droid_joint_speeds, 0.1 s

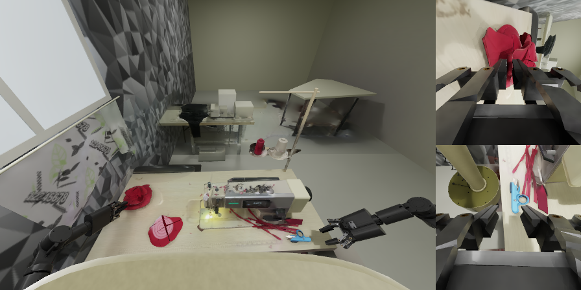R joints -89 26 83 -71 100 86 -107, 393 -500 96, 3 57 -82, 100 -5 0, 39. L joints -82 -86 68 -93 -46 43 -40, 570 540 60, 81 -15 -56, 55 -11 83, 9. Torso joints 271. Base. Camera 112 -1 844, 80 0 -61, 0 -100 0

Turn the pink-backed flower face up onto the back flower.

[0.00, 0.00, 0.00, 0.00, 0.00, 0.00, 0.00, 0.51, -0.01, 0.00, 0.01, -0.02, 0.01, 0.01, -0.01, 0.93, 0.000, 0.000, 0.000, 0.00]
